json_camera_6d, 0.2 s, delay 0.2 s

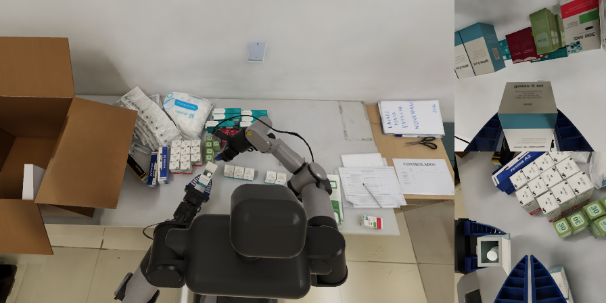R -46 34 1094, -61 39 69, 35 -65 67, 3. L -107 132 1124, 41 -76 51, -88 -48 0, 50. Camera 1218, -1 -41 -91
{"right": {"position": [-0.046, 0.034, 1.094], "rotation": [-0.716, -0.647, -0.261, 0.347, -0.655, 0.672], "gripper": 0.003}, "left": {"position": [-0.107, 0.132, 1.124], "rotation": [-0.241, 0.448, 0.861, -0.879, -0.477, 0.002], "gripper": 0.050}}

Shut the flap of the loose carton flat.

{"right": {"position": [-0.057, 0.059, 1.094], "rotation": [-0.716, -0.649, -0.257, 0.351, -0.653, 0.671], "gripper": 0.003}, "left": {"position": [-0.107, 0.132, 1.125], "rotation": [-0.241, 0.447, 0.861, -0.879, -0.478, 0.002], "gripper": 0.042}}
